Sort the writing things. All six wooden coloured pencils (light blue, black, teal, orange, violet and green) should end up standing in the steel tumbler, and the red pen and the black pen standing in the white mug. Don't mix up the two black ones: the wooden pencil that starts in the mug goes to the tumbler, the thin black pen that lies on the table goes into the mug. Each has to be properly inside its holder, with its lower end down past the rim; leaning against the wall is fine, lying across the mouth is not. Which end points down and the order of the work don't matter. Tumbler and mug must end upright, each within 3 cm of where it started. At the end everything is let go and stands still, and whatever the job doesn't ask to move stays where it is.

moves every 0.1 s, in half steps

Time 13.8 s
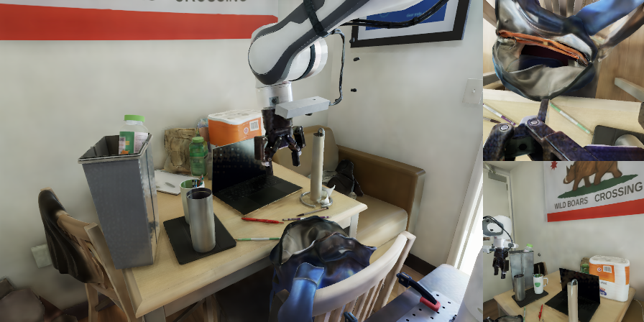C521 R526573414512599487418502443088e593467337

R485504511502490501460
R469508522504482501460
R445514538509468502460
R428518551513458500460
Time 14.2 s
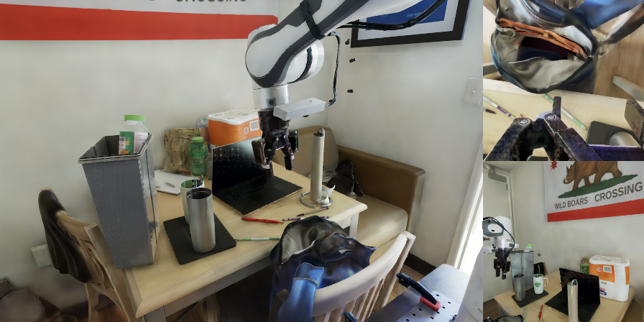C521 R522574416511599491423503436062e591468339

R415520559515452500460
R410520563515450500467
R409520565513450500477
R409518567513450500487
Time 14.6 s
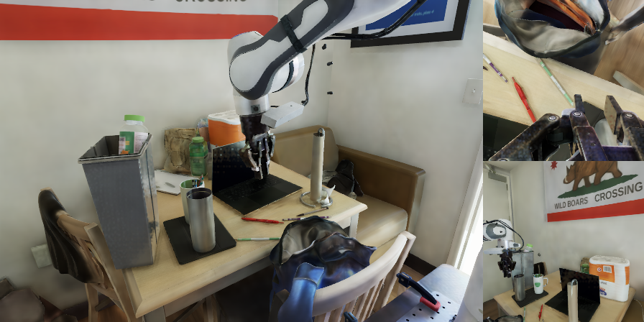C521 R510577423511599501440507420026e585470345

R410518569513450500500
R410518569515450500500
R409518567515450500500
R409518567515450500500
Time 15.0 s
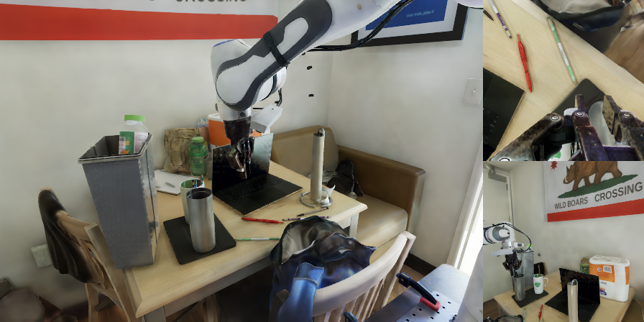C521 R499580431509599510461513409024e578473351

R407518566513450500500
R408518568513450502500
R408518568515450502500
R408518568515450502500
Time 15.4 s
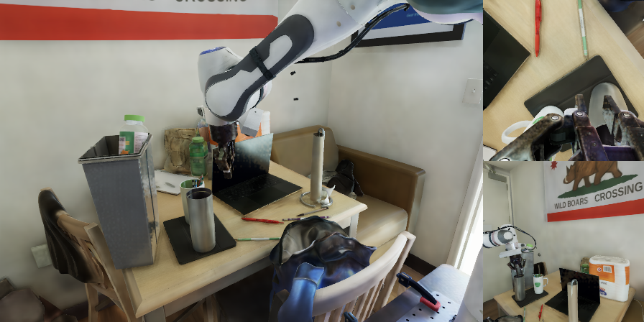C521 R487583439504598518484519403024e572478357

R407518566515450500500
R405518566515450500500
R403518567515450500500
R407518566515450502500
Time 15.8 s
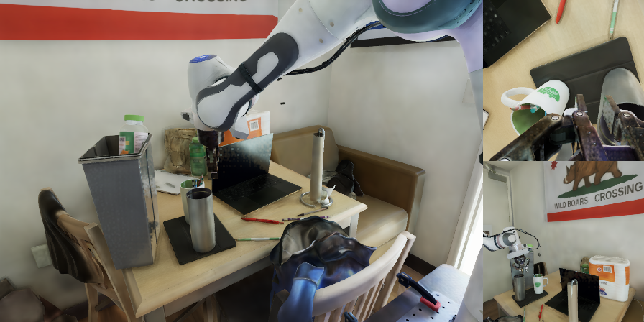C521 R475586447499597525507525404024e567483363

R428514551511462501500
R435512547511468501500
R442506543511472501500
R443504540511472501500
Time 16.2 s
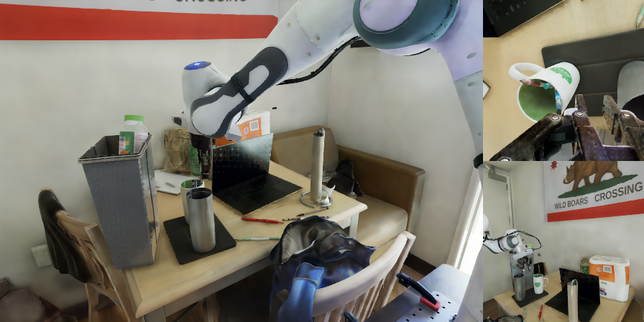C521 R467588452494596529522530407024e563488367

R448504536509474502500
R461502529506482500500
R466502527504484501500
R470500526504486501500
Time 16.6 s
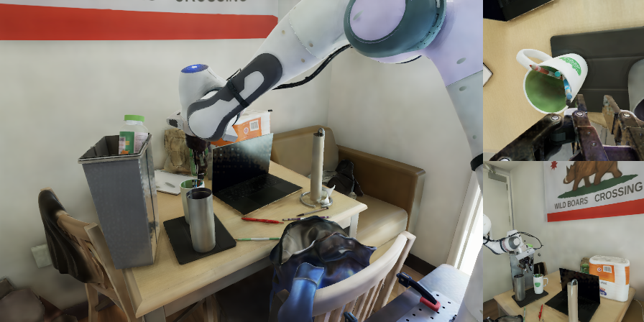C521 R463589455491595530530531410024e561490369

R470500526506486500500
R470500526507486502500
R470502524507486502500
R471502523505486503500
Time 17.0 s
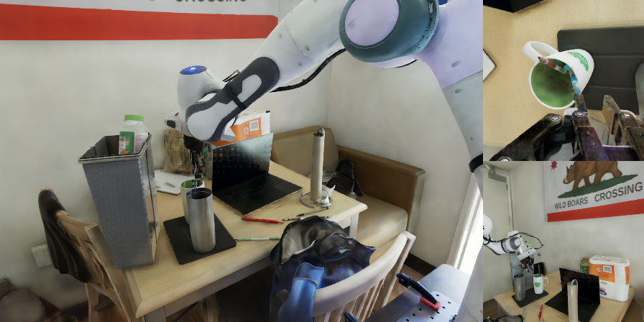C521 R460590457489594531535533412024e560492370

R475502522504490501500
R480500518502492501500
R484498517502494501500
R488496514
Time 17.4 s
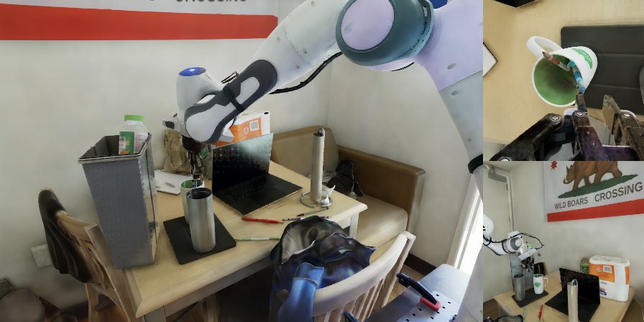C521 R459590458488594532537534413024e559493371

R489496514
R491496511
R493498511
R494500508
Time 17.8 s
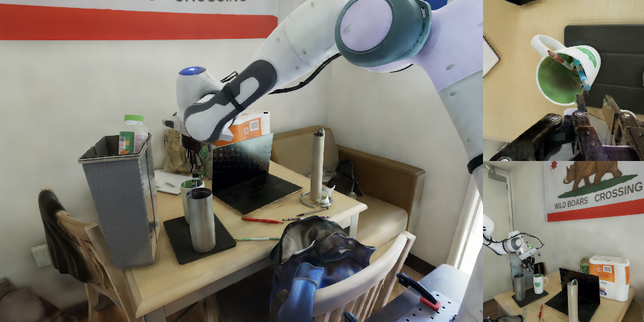C521 R458590459488594532538534414024e559494372

R495500504
hold
hold
hold
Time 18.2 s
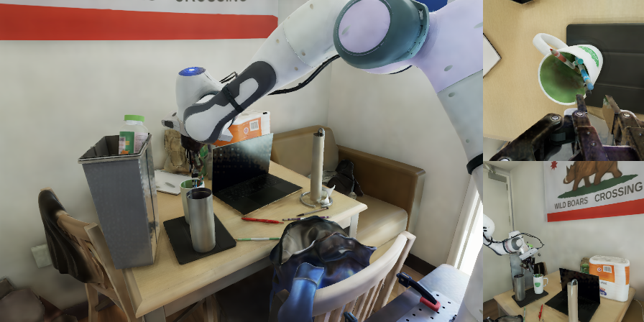C521 R457590459487594532538535414024e558495373

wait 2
R502518506501510502500
R500538513499518504500
R498554520500520506500
R495562525502520506500
R492558523501514504500
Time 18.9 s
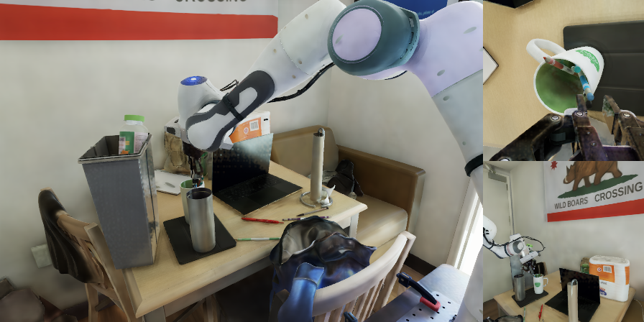C521 R458597461487594532532535412024e557498375

R489548520502510501500
R489536518502508501500
R490526516502506501500
R493514511502506501500
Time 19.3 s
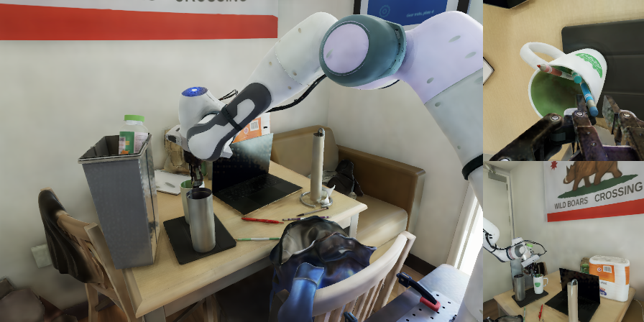C521 R457603463487594532530534411024e555502377

R494506508504506499500
R497500505
R497498503
hold
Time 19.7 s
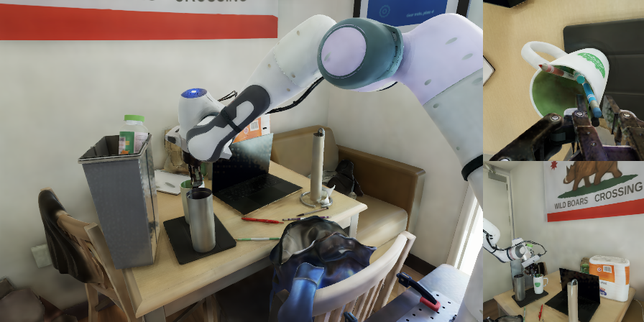C521 R456603464487594532530535411024e554502377

hold
R501502502502504499476
R500502500500502500476
R502502501500502500479
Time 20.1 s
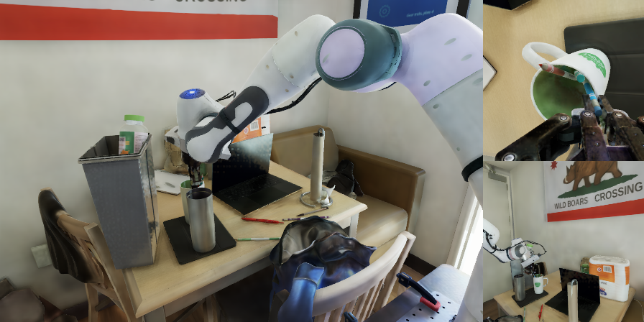C521 R456603464487593534528536411009e554503376

R502502501500500500489
R505488494500500500493
R505476488499500498493
R510442476498500499493
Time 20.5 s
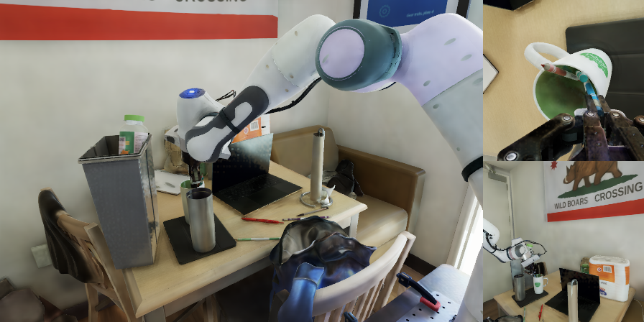C521 R455602464487593534528536411007e554502376

R515408466
R521370460495500497493
R525348453490500495493
R525340457479500492493
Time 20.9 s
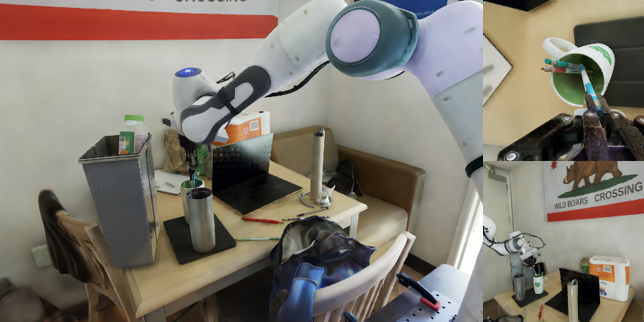C521 R455586462488593535526537411007e556497373

R522340468472496490493
R512352490465496488493
R504398501470494492493
R491420511469494495493
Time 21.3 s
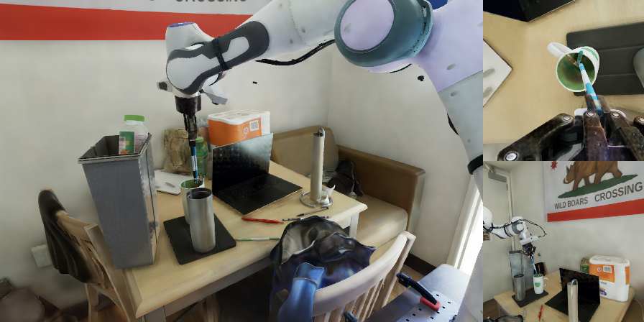C521 R459564461495597524527525407007e557495371

R485450511472492496493
R477462515472492498493
R479470513475492499493
R478460511481492506493
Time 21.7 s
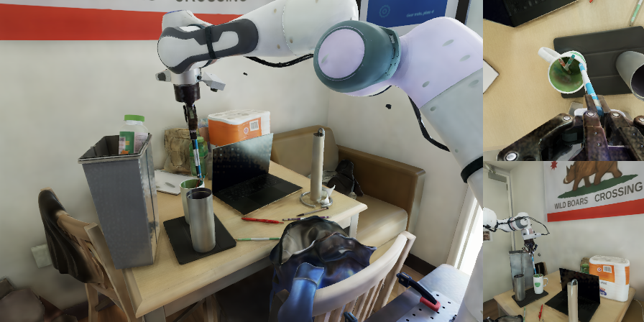C521 R460561461502599513528511405007e551505376

R473452514489494514493
R475434520495494518493e462592520
R490444507494494514493e477562513
R497470503495494510493e482548510
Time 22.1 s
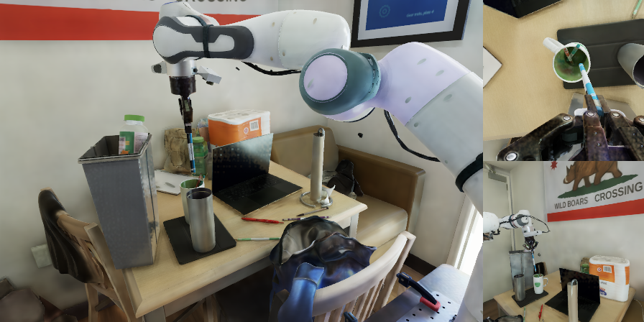C521 R456554462498599513530513405007e546516379

R502492508492498509493
R504504507492498507493
R505502503493498504493
R503496497495496504493
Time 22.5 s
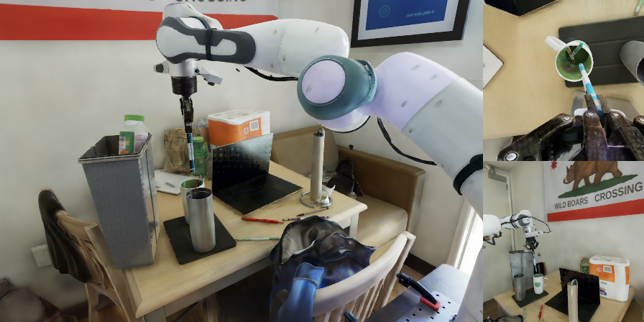C521 R456555464496599512529512405007e545520380

R505490494495496504493
R505490496495496504493
R504494499
hold
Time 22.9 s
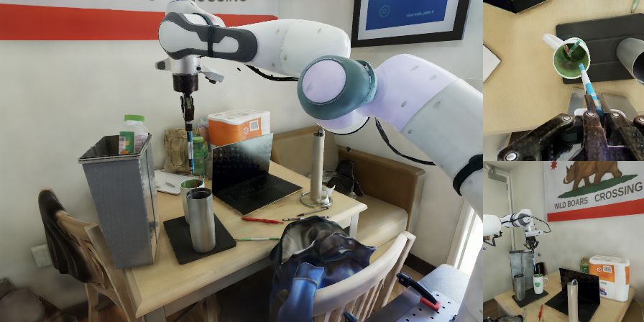C521 R456553463494599509529511405007e545520380

hold
R499504498
hold
hold
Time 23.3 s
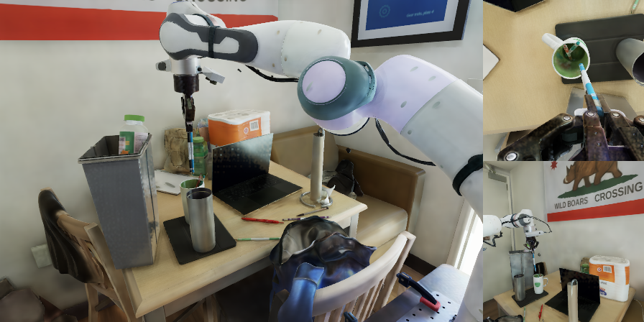C521 R457554463494599509530510405007e545521380

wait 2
R504492480
R505486474499500498493
R512486463e581380499
R520478448e608344490
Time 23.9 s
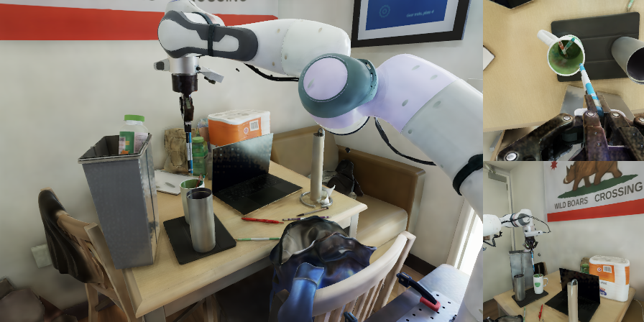C521 R455553461494600507532509406007e546518380

R533472429e626320483
R546470409e634312468
R561474390498506494493e630322452
R570500370494504487493
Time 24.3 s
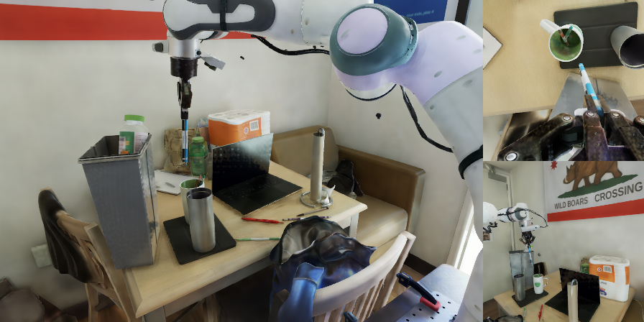C521 R456542454489599509531512406007e557501378

R568530367493504485493
R562546385497506489493
R561544404498508494493
R556556431501508496493
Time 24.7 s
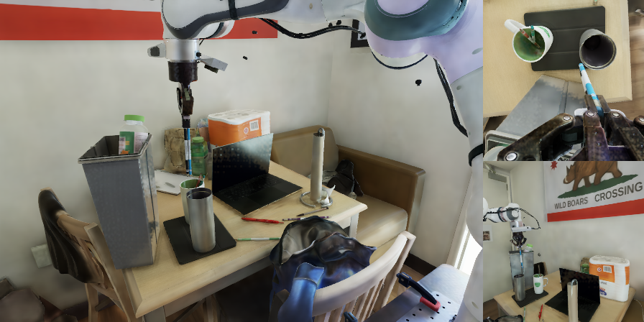C521 R460545437494600506534507406007e566489372

R550570451501510498493
R541586471502510499493
R532596482500510500493
R526600490501510502493
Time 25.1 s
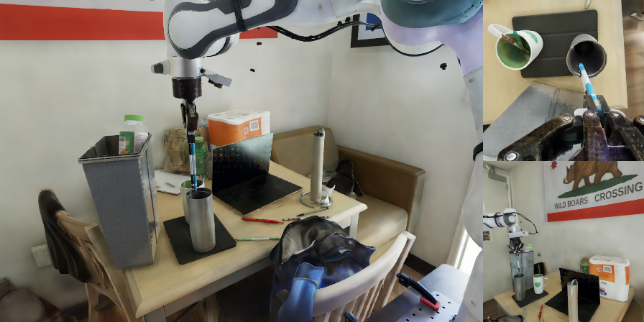C521 R463556433496600506534507406007e570485369

R524598495501510502493
R521598500501508502493
R520598502502508501493
R516600506502508501493
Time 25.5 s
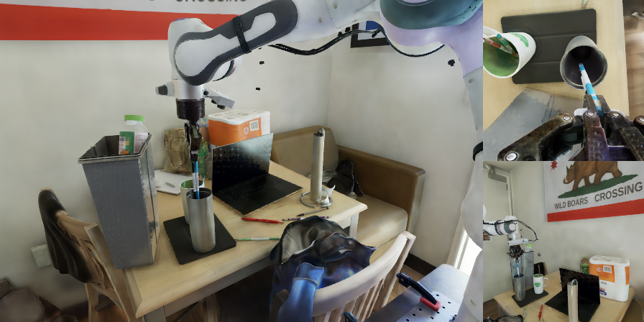C521 R464569432496600505534506406007e571485370

R514602506502508501493
R514602506502508501493
R512596507502508501493
R512574507502508501493
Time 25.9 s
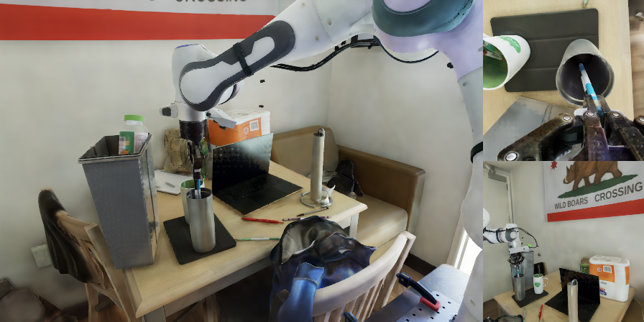C521 R465583432496600505534506406007e570488373

R511564507502508501493
R510554505505508503493
R510550505505508503493
R509546503504508501493
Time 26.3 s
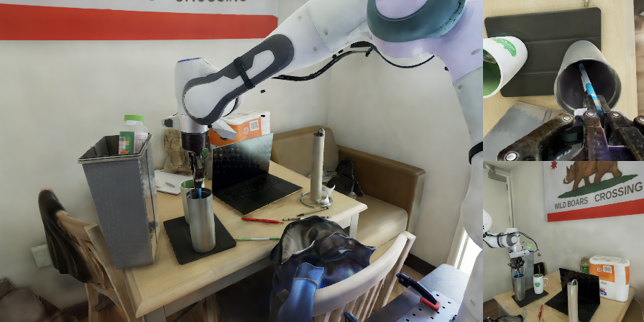C521 R465589433496600505534506406007e569489375

R511540503502508501493
R509536503502508501493
R509534503504508501493
R510532505504508501493
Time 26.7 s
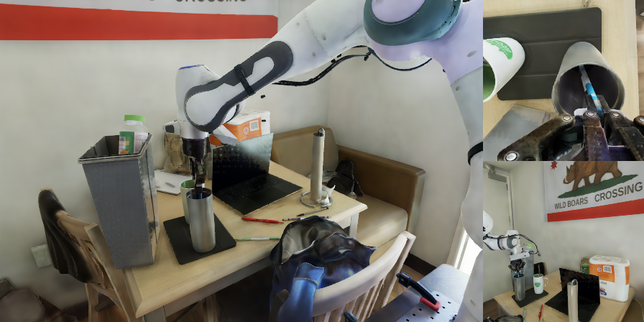C521 R465593433496600505534506406007e569491376

R509532503504508501493
R509526503502508501493
R509522503502508501517
R509518503504508501517
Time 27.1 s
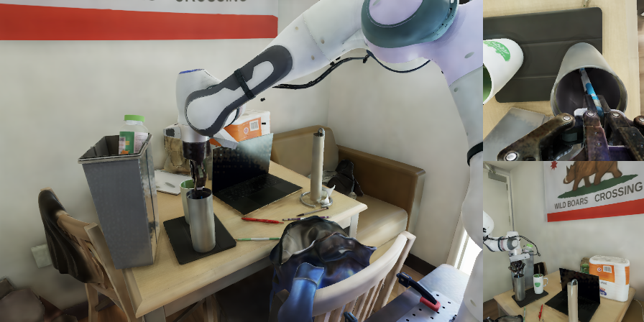C521 R465595433496600504534505406012e568491377

R507516504504508501517
R507514504504508501508
R509514502504508501500
R509512503502508501500
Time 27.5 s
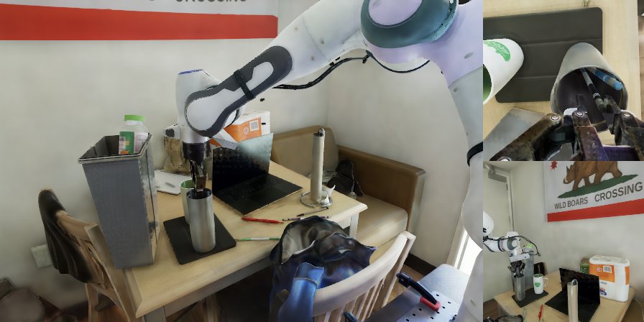C521 R465596433496600505533506406024e568491377

R509512503502508501500
R509510502502506501500
R508506500
R506500498
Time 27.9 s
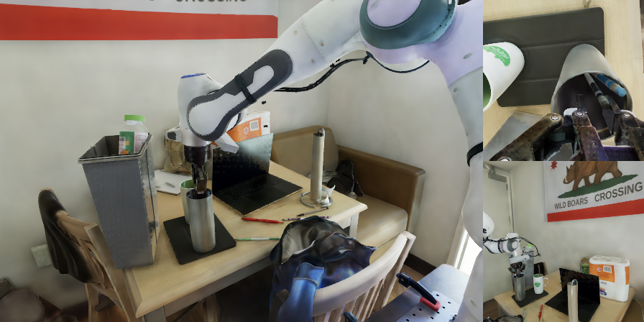C521 R466598434495600505531507405024e568491377

R506496498
R506492498
R504492499
R504494499
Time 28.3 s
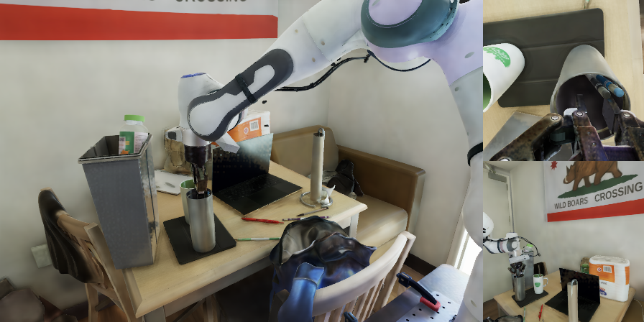C521 R466597433495600506530507405024e568491376

hold
hold
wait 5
R498478501
R498454501
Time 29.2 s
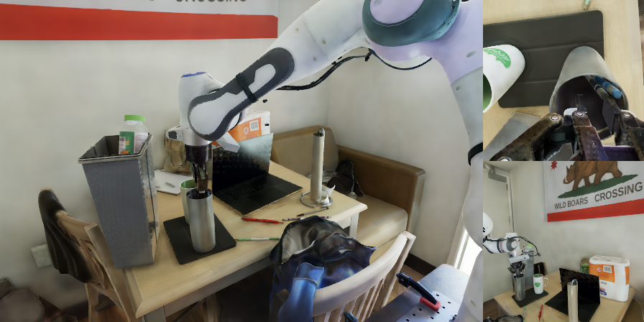C521 R466597434496600507530508405024e569490376

R498430520499498504500
R496414537496494507500
R500430556495488510530
R503452572491484513530
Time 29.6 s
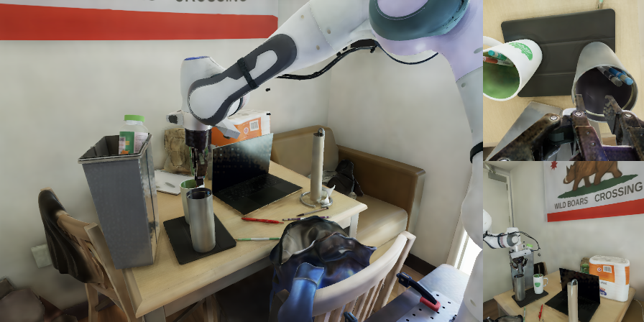C521 R465586440491599509532512406031e570488375

R503480580489482514528
R500498582488482516518
R489508583487480519509
R480512585488480522500
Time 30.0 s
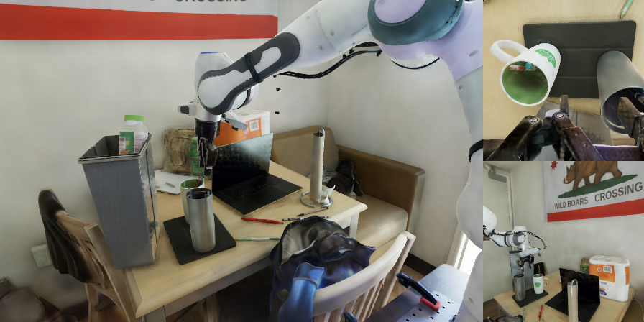C521 R468584452485599507538512408054e573491379

R475514589489480524500
R474514587489480524500
R475512568489484520500
R474510560491486519500
